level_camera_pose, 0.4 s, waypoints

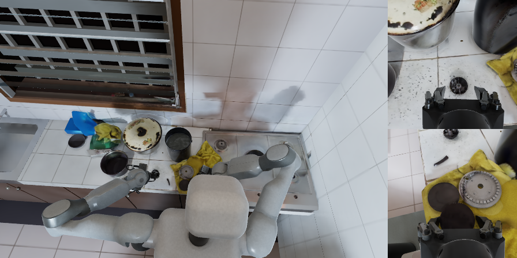R 0 1349 482, -47 88 11, 27 3 96, 79. L -262 1286 523, 8 87 49, 99 0 -15, 66. Camera 1351, 0 83 55, 100 0 0
R500837370453588511527503596079 L435821381508587549599500485066

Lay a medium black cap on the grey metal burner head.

R500838370454588511527502596033 L435821381508587549599500484067
